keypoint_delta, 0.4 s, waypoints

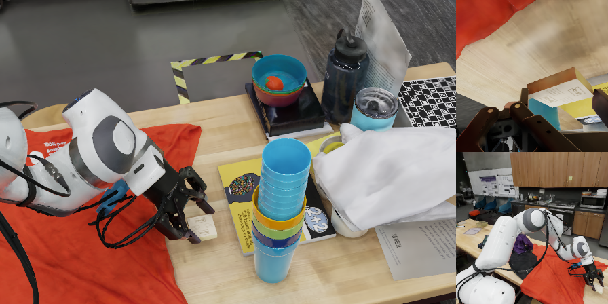R -49 928 604, 59 77 -24, 36 2 93, 69. Camera 983, 0 76 65, 100 0 0

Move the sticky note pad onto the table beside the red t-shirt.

R488521474513504540484502466
